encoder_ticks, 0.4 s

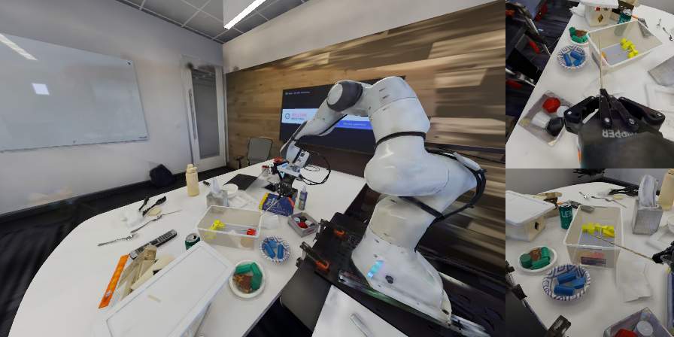R joints -42 39 10 -114 34 123 25, 483 -155 167, 0 66 -75, 99 8 7, 3. Camera 81 547 649, 63 -70 -34, -74 -68 3
1574,2488,2166,754,2431,3452,2328,3

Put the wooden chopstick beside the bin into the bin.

1625,2394,2209,604,2584,3620,2429,0
